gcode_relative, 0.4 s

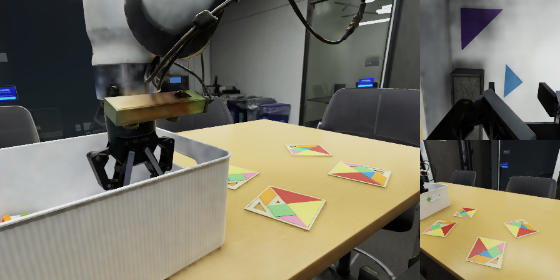R 424 465 72, -1 -2 -100, -23 97 -1, 56. Camera 26 535 273, 86 -45 -26, -47 -88 -2

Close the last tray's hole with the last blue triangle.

G91 G1 X-0.2 Y-0.5 Z-22.2 A-0.1 B0.1 C0.0 S55.3
